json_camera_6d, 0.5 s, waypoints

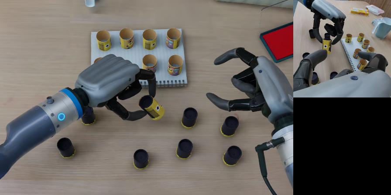R 119 -31 762, -87 -8 48, 25 -92 30, 56, tips 16 43 141, 13 133 146, 1 82 87, -17 76 79, -36 79 73. L 3 13 829, 76 50 41, 42 -87 26, 31, tips 12 54 145, 14 120 143, 21 79 98, 37 78 84, 54 84 80. Camera 879, 1 -41 -91
{"right": {"position": [0.119, -0.031, 0.762], "rotation": [-0.418, -0.379, -0.826, 0.252, -0.922, 0.295], "gripper": 0.056, "thumb": [0.016, 0.043, 0.141], "index": [0.013, 0.133, 0.146], "middle": [0.001, 0.082, 0.087], "ring": [-0.017, 0.076, 0.079], "little": [-0.036, 0.079, 0.073]}, "left": {"position": [0.003, 0.013, 0.829], "rotation": [-0.486, 0.023, 0.874, 0.424, -0.868, 0.259], "gripper": 0.031, "thumb": [0.012, 0.054, 0.145], "index": [0.014, 0.120, 0.143], "middle": [0.021, 0.079, 0.098], "ring": [0.037, 0.078, 0.084], "little": [0.054, 0.084, 0.080]}}

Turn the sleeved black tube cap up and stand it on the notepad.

{"right": {"position": [0.071, -0.035, 0.763], "rotation": [-0.204, -0.440, -0.874, 0.198, -0.893, 0.403], "gripper": 0.055, "thumb": [0.016, 0.043, 0.141], "index": [0.013, 0.133, 0.146], "middle": [0.001, 0.082, 0.087], "ring": [-0.017, 0.076, 0.079], "little": [-0.036, 0.079, 0.073]}, "left": {"position": [-0.007, -0.013, 0.793], "rotation": [-0.260, 0.249, 0.933, 0.236, -0.920, 0.311], "gripper": 0.025, "thumb": [0.012, 0.053, 0.145], "index": [0.014, 0.121, 0.143], "middle": [0.021, 0.079, 0.098], "ring": [0.037, 0.078, 0.084], "little": [0.054, 0.084, 0.080]}}
